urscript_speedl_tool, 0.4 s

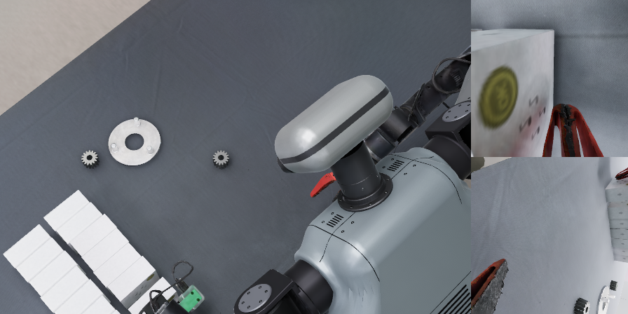R 213 1288 507, -64 60 -48, -63 -77 -13, 91. L -159 1354 233, -18 97 18, 68 26 -69, 0. Camera 1390, 0 90 43, 100 0 0

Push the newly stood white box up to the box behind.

speedl(in_tool([0.000, 0.000, 0.000, 0.00, 0.00, 0.00]), a=5) # right
rq_move(0) # right
speedl(in_tool([0.000, -0.040, 0.016, 0.00, 0.00, 0.00]), a=5) # left
rq_move(255) # left
